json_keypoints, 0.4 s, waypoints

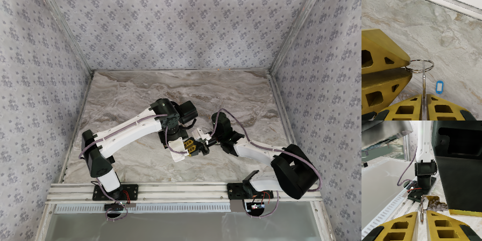R 122 -9 193, -39 92 -10, 92 39 2, 5. L 148 24 197, -3 -11 -99, -33 94 -9, 1. Camera -177 0 947, 51 0 -86, -1 -100 -1
{"right": {"points": [168.9, -118.9, 205.2, 110.8, -13.8, 193.2, 134.2, -3.9, 193.6]}, "left": {"points": [152.4, 36.9, 316.5, 144.8, 34.2, 196.3, 151.9, 14.3, 198.2]}}

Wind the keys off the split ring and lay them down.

{"right": {"points": [168.1, -119.4, 200.3, 111.3, -14.0, 187.8, 129.7, -6.0, 187.3]}, "left": {"points": [153.6, 35.5, 318.4, 147.1, 29.3, 198.3, 153.7, 10.5, 200.6]}}
